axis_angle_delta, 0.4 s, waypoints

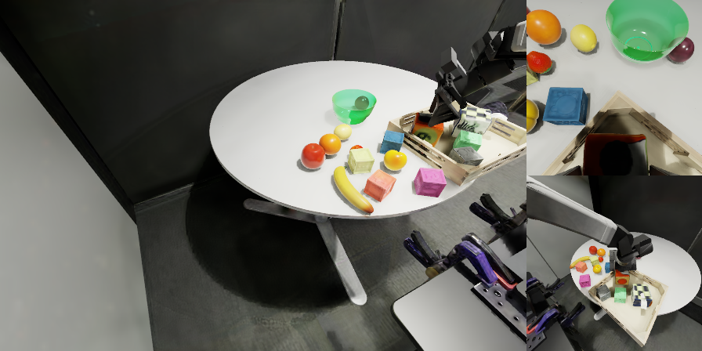R 456 -195 97, 52 43 -74, 66 -75 2, 74. Camera 37 514 559, 67 -23 -71, -40 -91 -8

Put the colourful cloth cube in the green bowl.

position: 0.0 0.0 -0.8; rotation: 0.47 0.88 0.00 0.7; gripper: 7.4
